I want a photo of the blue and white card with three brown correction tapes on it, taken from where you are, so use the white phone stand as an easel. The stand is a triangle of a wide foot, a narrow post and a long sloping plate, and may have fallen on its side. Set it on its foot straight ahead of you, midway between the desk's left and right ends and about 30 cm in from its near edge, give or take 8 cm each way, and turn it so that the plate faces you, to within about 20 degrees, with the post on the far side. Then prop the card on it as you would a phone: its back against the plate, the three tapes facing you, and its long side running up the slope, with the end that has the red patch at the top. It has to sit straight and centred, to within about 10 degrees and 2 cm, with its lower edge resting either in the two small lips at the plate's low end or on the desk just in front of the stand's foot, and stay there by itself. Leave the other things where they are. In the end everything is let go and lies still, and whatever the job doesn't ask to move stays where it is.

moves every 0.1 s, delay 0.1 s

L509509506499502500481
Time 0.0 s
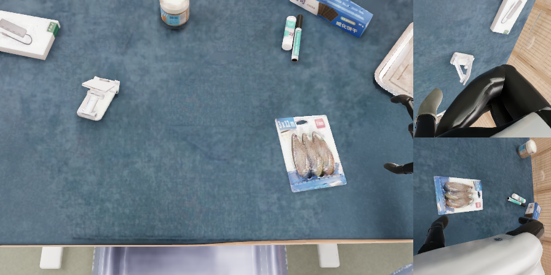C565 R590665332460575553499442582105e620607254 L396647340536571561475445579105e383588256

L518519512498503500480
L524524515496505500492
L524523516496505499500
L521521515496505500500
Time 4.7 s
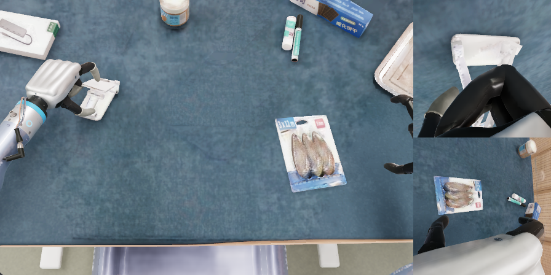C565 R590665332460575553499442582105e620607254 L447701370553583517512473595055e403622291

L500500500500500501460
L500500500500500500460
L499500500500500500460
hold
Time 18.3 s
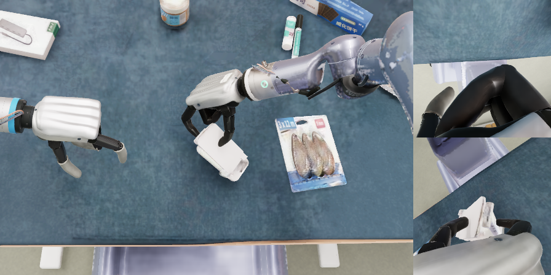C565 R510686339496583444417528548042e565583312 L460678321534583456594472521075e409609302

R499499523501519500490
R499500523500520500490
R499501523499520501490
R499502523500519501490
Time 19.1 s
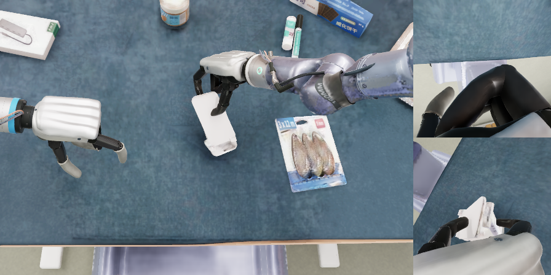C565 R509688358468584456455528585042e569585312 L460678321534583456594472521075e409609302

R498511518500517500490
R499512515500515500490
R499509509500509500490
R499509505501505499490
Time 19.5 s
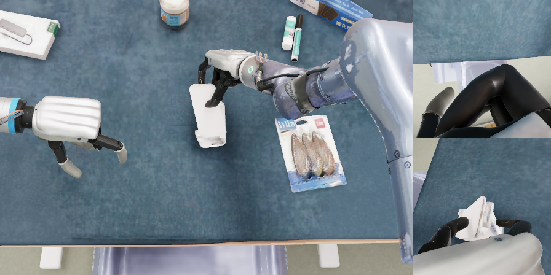C565 R509692365457583464475528593042e554585313 L460678321534583456594472521075e409609302

R499509505501503500490
R498509503500502500490
R500508503
R500505501
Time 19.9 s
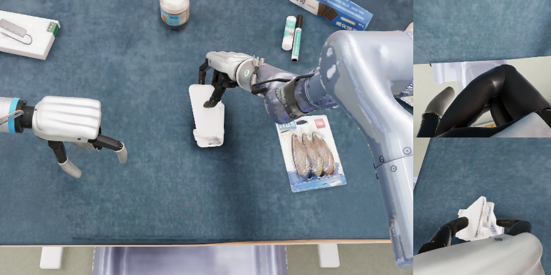C565 R508696367456583466480528594042e550588313 L460678321534583456594472521075e409609302

R500505501
R500507500
R500508500
R500506500
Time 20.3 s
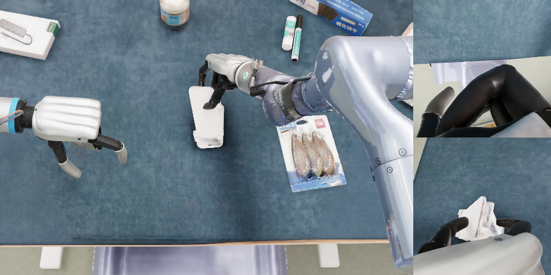C565 R508698367456583466480528594042e550590313 L460678321534583456594472521075e409609302

R500502500
hold
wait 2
R500500500500501500540
R500500500500501500540
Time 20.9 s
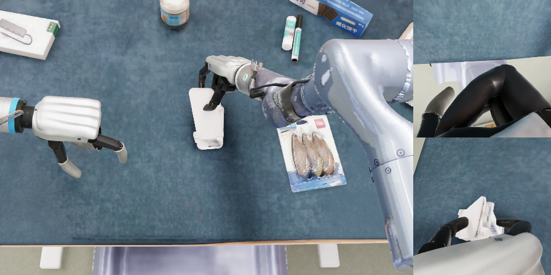C565 R509699367456583466480528594042e550591313 L460678321534583456594472521075e409609302

R499500500500500500533
R500501500500500500512
R500501500500500500506
hold
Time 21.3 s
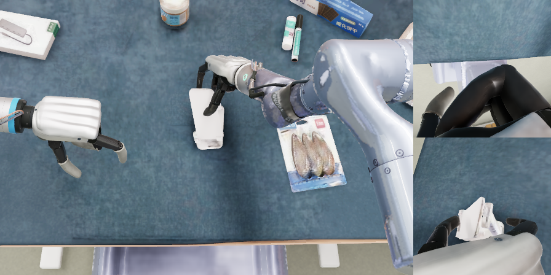C565 R508699367456583466481528594072e550591313 L460678321534583456594472521075e409609302

hold
hold
R506490504500500500527
R512480508500500500527
R519477508504496499513
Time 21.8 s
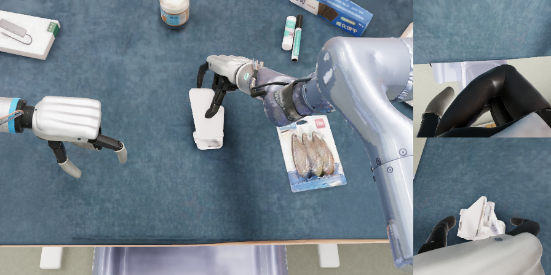C565 R510697367456583466480528594090e552590313 L460678321534583456594472521075e409609302

R523481503506492497505
R527487496508489496500
R528489495510486495500
R529494492510485495500
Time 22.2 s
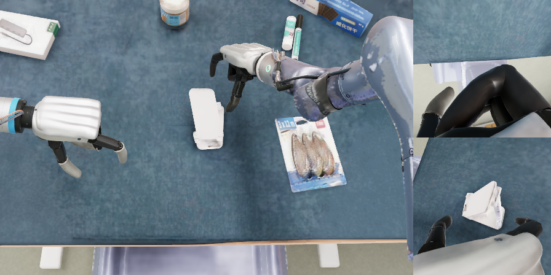C565 R519691368465588469468520593096e562585313 L460678321534583456594472521075e409609302

R528495491511485495500
R529498489511485495500
R529499489510486495500
R529501489510486494500
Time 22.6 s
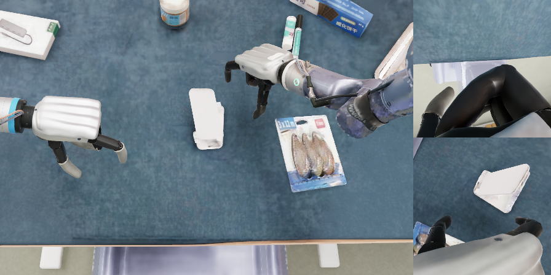C565 R530690363479595476449510585096e573585311 L460678321534583456594472521075e409609302

R529501488510485494500
R529503487510485495500
R530504488511485494500
R528505488511485494500
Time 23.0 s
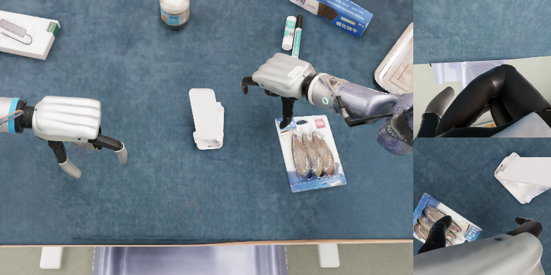C565 R541691358491599487431503573096e581588309 L460678321534583456594472521075e409609302

R527505487510485495500
R527508486510485495500
R527510486510485494500
R525511486510485495500
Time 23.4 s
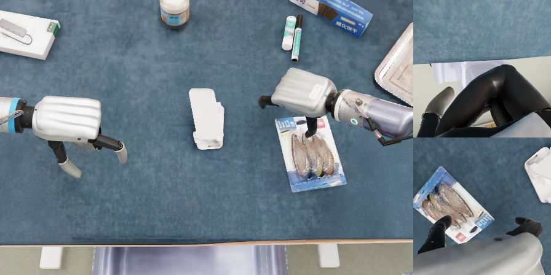C565 R552694353501600502417499555096e587593306 L460678321534583456594472521075e409609302

R525511486510485495500
R524514485509485494500
R522514486509486495500
R513510491505491497500
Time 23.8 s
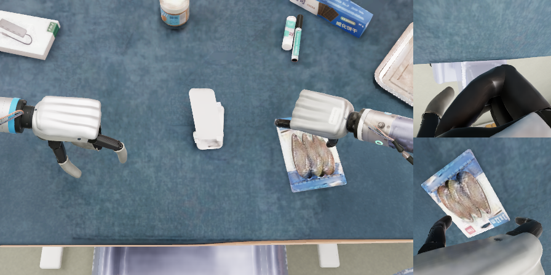C565 R562699347506598518407499536097e592600303 L460678321534583456594472521075e409609302

R510510493504493497500
R509510495505493497500
R510512492504493498500
R507509495503494499500
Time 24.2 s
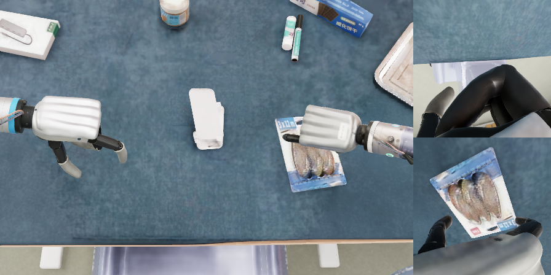C565 R567703345508596526403501525097e594607300 L460678321534583456594472521075e409609302

R504508496502497499500
R502507498
R502508498500499499500
R502507498
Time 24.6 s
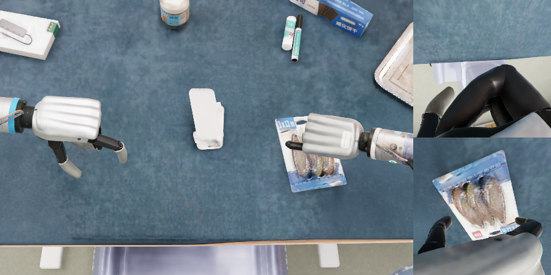C565 R568706344508595529402502521097e595612298 L460678321534583456594472521075e409609302

R502507497501498500500
R502507497
R501505498
hold
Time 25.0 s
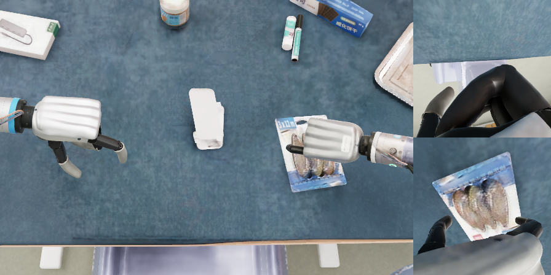C565 R569708343508595530402502520097e595615296 L460678321534583456594472521075e409609302

hold
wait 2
R500503498
R501506498499501499500
R500504498
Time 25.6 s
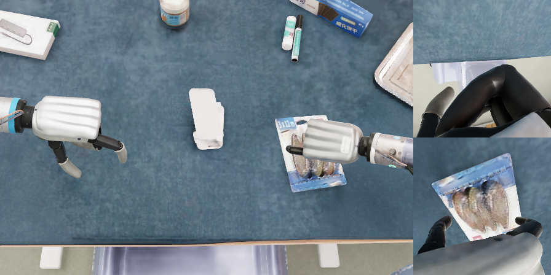C565 R569709343508595530402502520097e595616296 L460678321534583456594472521075e409609302

R500504499
R501505501
R501505501
R500505500
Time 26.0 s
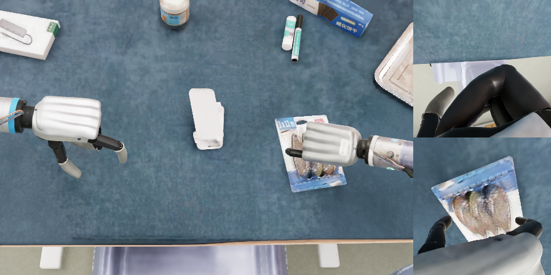C565 R569711342509595529402503520097e595618296 L460678321534583456594472521075e409609302

R500505500
R500505499
R499504500
R500504500
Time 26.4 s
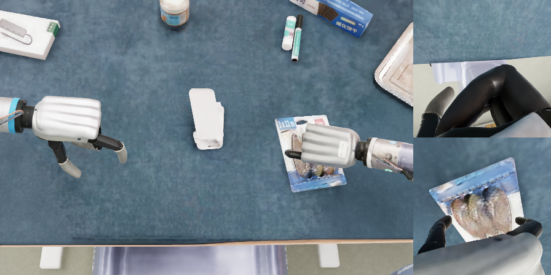C565 R569713342509595529402503521097e595620295 L460678321534583456594472521075e409609302

R500504500
R500503499
R500503500
R500503500
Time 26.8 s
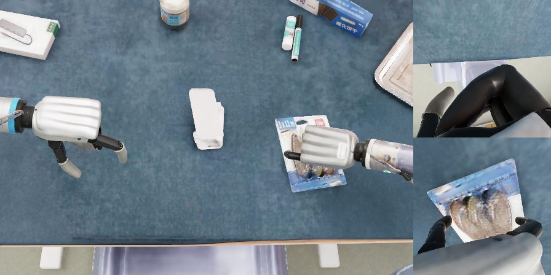C565 R569715342509595529402503521097e594622294 L460678321534583456594472521075e409609302

R500504500
R500500500
hold
hold
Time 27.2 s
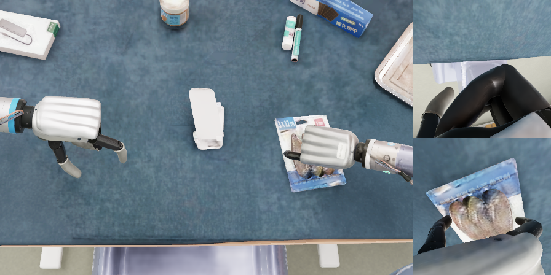C565 R569715342508595529402502521097e594623293 L460678321534583456594472521075e409609302

hold
hold
hold
R501500501500500500460
R501500501500500500460
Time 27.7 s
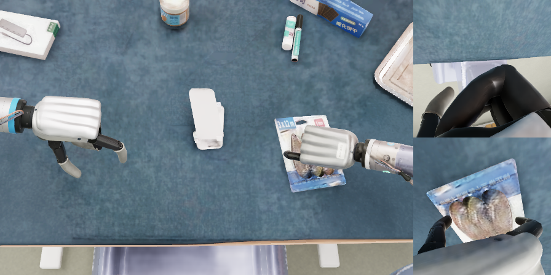C565 R569715342509595529402503520094e594623293 L460678321534583456594472521076e409609302

R500500500500500500460
R499500499500500501460
R499500499500500500460
hold
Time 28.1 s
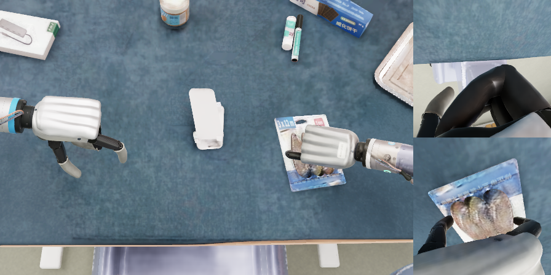C565 R570715342509595529402503520092e594623293 L460678321534583456594472521076e409609302

hold
hold
hold
R500494500
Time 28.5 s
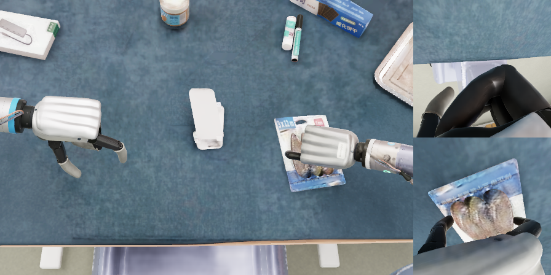C565 R569715342509595529402503521091e594622294 L460678321534583456594472521076e409609302

R500489500
R496480503503501501490
R491473505506501501490
R480469506510501502490
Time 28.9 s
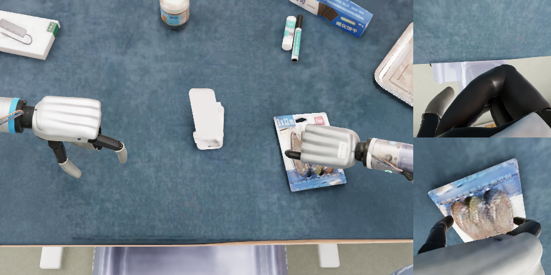C565 R568710342509594532402502520091e595616296 L460678321534583456594472521076e409609302

R472467507514502502490
R464469506514502503490
R461471506515502504490
R463476506515502503490
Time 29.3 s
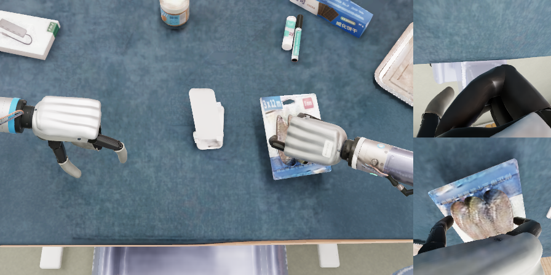C565 R556698344507586551402496520091e596606299 L460678321534583456594472521076e409609302

R466480505513502503490
R474485505509502503490
R472487505510501503490
R469486506513501502490
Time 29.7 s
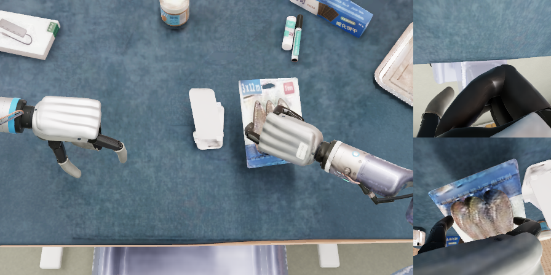C565 R543691346506575566403490520091e596606299 L460678321534583456594472521076e409609302

R472489504510501503490
R472490505510502503490
R469489507513502502490
R472491504509501503490
